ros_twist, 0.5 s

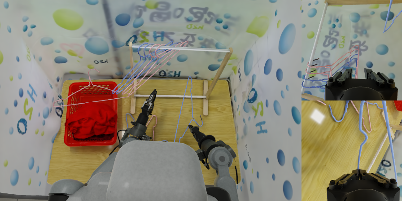R 385 -204 125, 63 29 -72, 52 53 67, 4. L 515 -23 233, 92 -36 17, 13 -13 -98, 31. Camera 12 -29 1352, 38 2 -93, 5 -100 0

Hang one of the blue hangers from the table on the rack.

right_twist: {linear: {x: 0.045, y: 0.052, z: 0.049}, angular: {x: 0.43, y: 0.02, z: -0.12}}
right_gripper: {position: 0.000}
left_twist: {linear: {x: -0.072, y: -0.083, z: 0.016}, angular: {x: -0.15, y: 0.19, z: -0.34}}
left_gripper: {position: 0.037}
